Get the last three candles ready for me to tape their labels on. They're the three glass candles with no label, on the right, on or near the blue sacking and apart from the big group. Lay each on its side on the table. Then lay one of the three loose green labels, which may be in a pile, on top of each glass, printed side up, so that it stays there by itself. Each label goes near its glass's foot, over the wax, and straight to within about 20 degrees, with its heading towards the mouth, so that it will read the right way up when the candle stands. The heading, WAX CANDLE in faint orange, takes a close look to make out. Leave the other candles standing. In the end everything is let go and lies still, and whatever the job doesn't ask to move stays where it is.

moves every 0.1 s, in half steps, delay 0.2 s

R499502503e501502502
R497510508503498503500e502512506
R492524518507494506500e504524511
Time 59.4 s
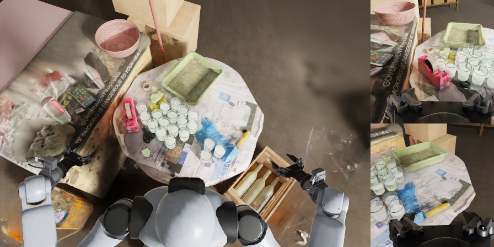C565 R614763333468559574592500540090e609734194 L392761345531558575591503460090e392732201

R487536527510492509500e507532519
R476546533511490513500e509540524
R468556538511488513500e510548531
R456564543513484512500e513552538
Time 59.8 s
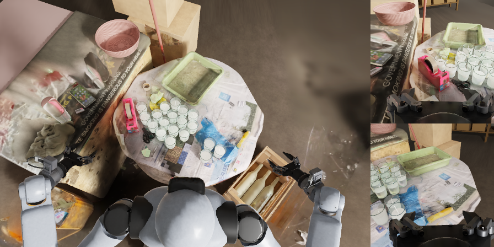C565 R611770338461552576589502545090e610739197 L392761345531558575591503460090e392732201

R445568545514482514500e512552542
R433574543514480514500e514552548
R422576541513478512500e514552553
R413578536513476510500e515548554
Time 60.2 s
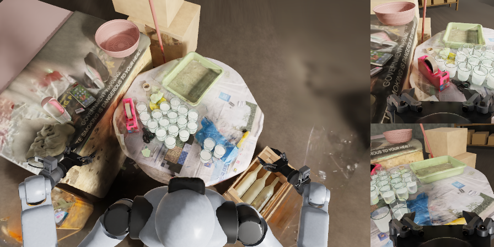C565 R600784347447540575583504556090e612750206 L392761345531558575591503460090e392732201

R407574532512474508500e513544557
R406572523511474506500e513538557
R409564514510476505500e512530553
R416558505507476502500e510524548
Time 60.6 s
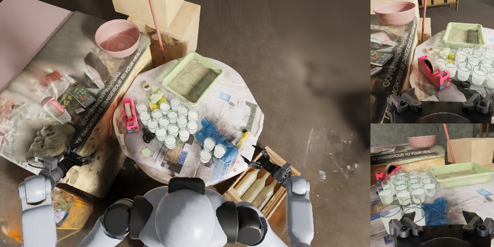C565 R581799354432529567571502571090e615758217 L392761345531558575591503460090e392732201

R425550501507478502500e510520543
R440540500507482502500e508516538
R455532496504488500500e506510526
R475518497502492499500e504504516
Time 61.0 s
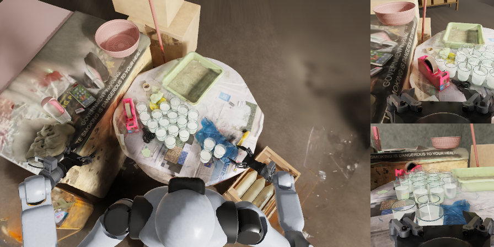C565 R566809355422525558559498581090e617763225 L392761345531558575591503460090e392732201

R491508499e503502507
hold
hold
hold
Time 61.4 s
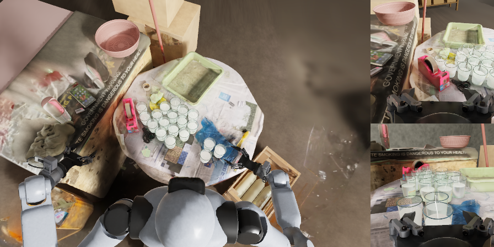C565 R562811354420524555557497582090e617764228 L392761345531558575591503460090e392732201

hold
R495510504
R488518509
R487520510
R487520510
R485522512
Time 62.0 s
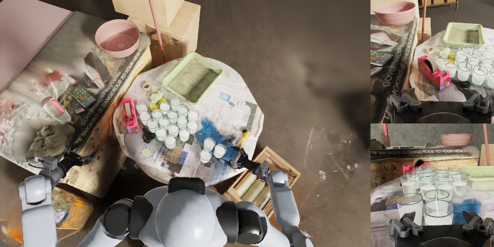C565 R561814355420525555556497583090e617766229 L392761345531558575591503460090e392732201

R484522513
R485522512
R485522512
R488516509
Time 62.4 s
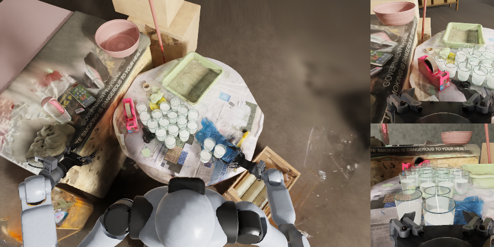C565 R558818357420525555556497583090e615769231 L392761345531558575591503460090e392732201

R487516510
R485520512
R484520513
R487516511
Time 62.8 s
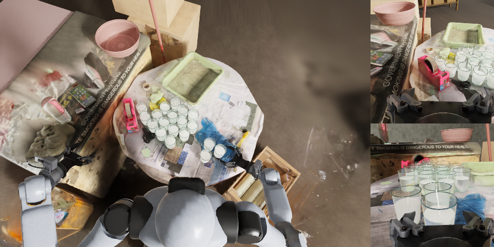C565 R555822359420525555556497583090e613772234 L392761345531558575591503460090e392732201

R489512511
R489510511
R494504507500502500460
R497500503500502500460
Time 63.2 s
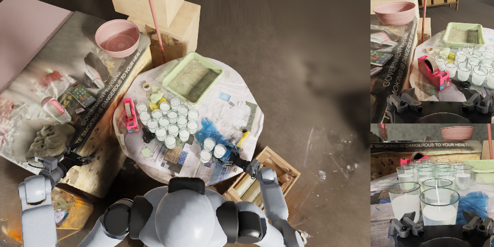C565 R552825361420525555556497583090e611774236 L392761345531558575591503460090e392732201

R498500501500500500471
R500500500500500500488
R500500500500500500487
R500500500500500500487
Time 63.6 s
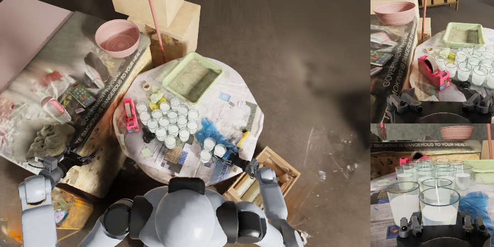C565 R552825361420525555556497583063e611775236 L392761345531558575591503460090e392732201

R501492497
R505482496
R509452496498500501490
R512426498
R501422497490502497490
R492432495481504495490
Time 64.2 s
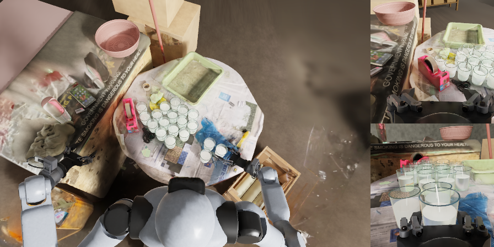C565 R554818360420526555556499583063e614771234 L392761345531558575591503460090e392732201

R479440495476502492490
R474452495470504490490
R468454495469504491490
R466452494469504493490
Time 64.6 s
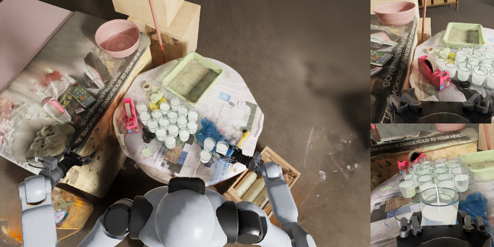C565 R552809359425542551561513579063e620764234 L392761345531558575591503460090e392732201

R457448495470506490490
R450446493470506488490e564422572
R452454493480502493490e582388578
R470482488486500491490
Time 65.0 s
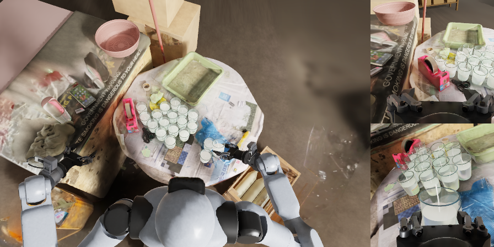C565 R544800358431558543566528569063e627757241 L392761345531558575591503460090e392732201

R470488488485502495490
R472482494488502496490e531428557
R474482495489502494490
R481488496494500496490
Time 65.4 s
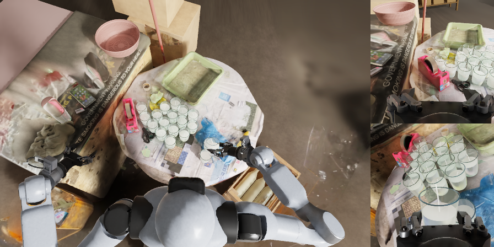C565 R539797357435566537569533564063e637741254 L392761345531558575591503460090e392732201

R479490495495500498490
R474494495490504495490e508464544
R469490493490502495490e506462554
R470490494492502495490
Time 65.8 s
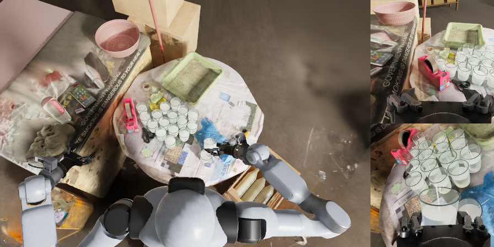C565 R534796356438571534572535560063e639733262 L392761345531558575591503460090e392732201

R473492496490504495490
R470490494490502497490
R471494496492502495490
R468498495492502495490
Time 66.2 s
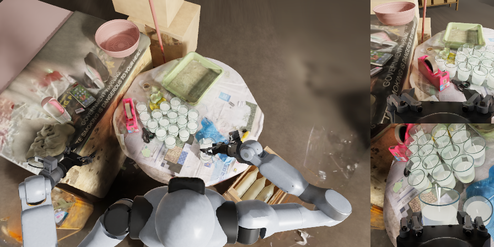C565 R529795355441575530575537555063e639728272 L392761345531558575591503460090e392732201

R467498493492502497490
R469500493492504497490
R467500493492504497490
R466500494490502497490
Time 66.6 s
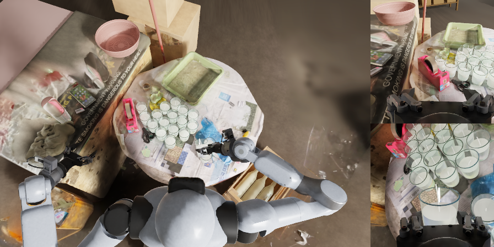C565 R524796353445580526578538549063e637728281 L392761345531558575591503460090e392732201

R473498497493502498490e489486543
R478502500494504496490e489478543
R478508500493504494490
R471508496492502497490
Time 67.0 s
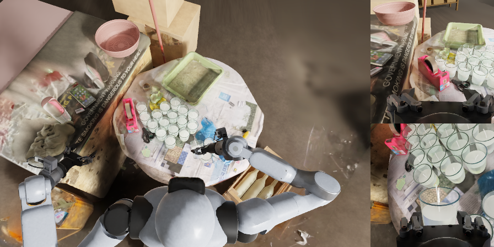C565 R518796352448583523581538545063e634729290 L392761345531558575591503460090e392732201

R473508497492504497490
R473508497492504497490e479488547
R471508496492504497490e478482549
R476508499493504494490
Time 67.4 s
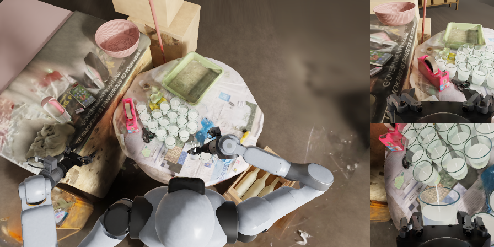C565 R512799351451585518583539540063e630729299 L392761345531558575591503460090e392732201

R484504498
R483506500495502498490
R478510500492506497490
R473512497494506496490e474488542
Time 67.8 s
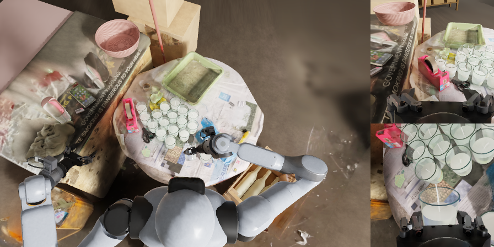C565 R509800350454587516585538537063e627727306 L392761345531558575591503460090e392732201

R475512497494504496490e473486541
R477512496493502494490
R476514499492504497490
R474512499492504497490
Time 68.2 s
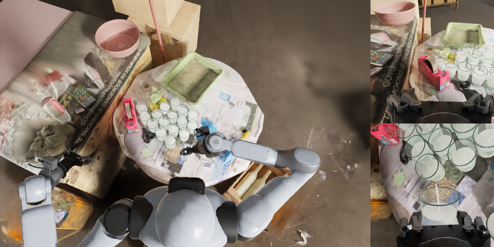C565 R504804349458590512588537531063e621727314 L392761345531558575591503460090e392732201

R480512499494504496490
R478512498494504496490
R478514498494506496490
R475514497494504496490
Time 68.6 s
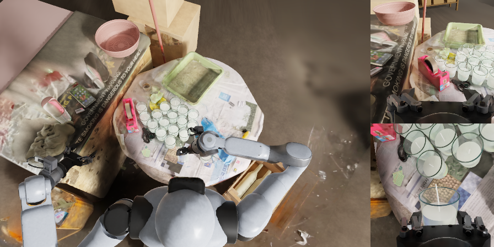C565 R499806348461592509590535527063e615728320 L392761345531558575591503460090e392732201

R476516494492504497490
R477516496492504497490
R477518496493504494490
R475516497493506494490e466534517
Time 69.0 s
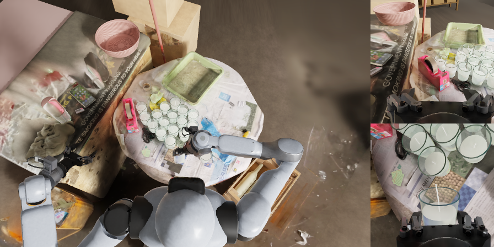C565 R494810347464593505591534522063e609731325 L392761345531558575591503460090e392732201

R477514496492504497490e470540512
R474514495493504498490
R476514499494504496490
R474516495494504496490
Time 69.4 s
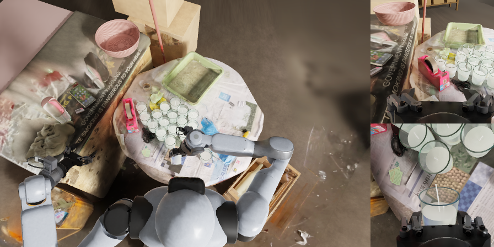C565 R491813346468595502593532518063e603735328 L392761345531558575591503460090e392732201

R477518496494506496490e466538507
R476518494492506495490e465544505
R473516496492506497490
R474514499494504496490
